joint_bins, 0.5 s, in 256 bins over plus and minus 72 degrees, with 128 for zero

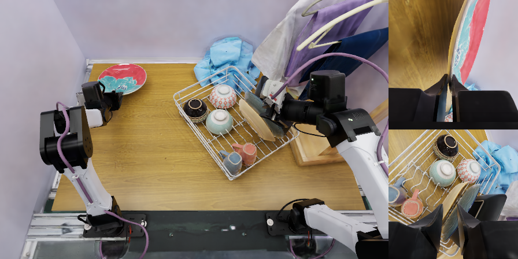R joints 12 62 67 -44 -34 -53, 281 -170 272, 51 68 -52, 85 -34 40, 22. L joints 11 113 58 22 7 -85, 511 351 63, 84 5 -55, 55 1 84, 6. Camera -111 42 853, 49 -1 -87, -1 -100 0

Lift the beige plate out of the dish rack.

114 131 127 119 121 134 62 128 138 129 136 128 128 0
